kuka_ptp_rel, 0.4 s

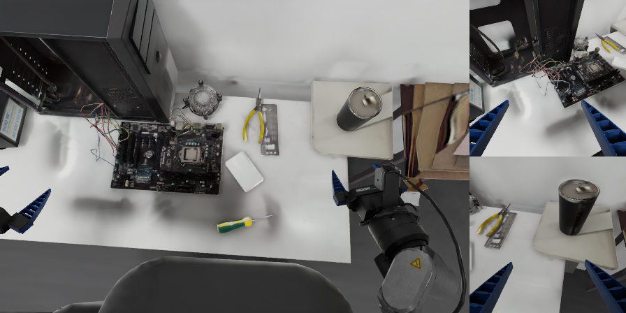R joints 19 -7 -27 -122 123 -57 44, 341 -315 128, 79 22 -57, 25 -97 -2, 101. L joints 30 25 53 -124 -87 -78 -38, 247 409 244, 75 -31 -58, -40 -92 -2, 101. Camera 165 -30 886, 25 2 -97, 6 -100 0

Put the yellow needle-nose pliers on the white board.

R: PTP_REL {A1 -4.80, A2 2.85, A3 7.78, A4 -3.49, A5 19.54, A6 -3.95, A7 14.84}
R: GRIP(98.5)
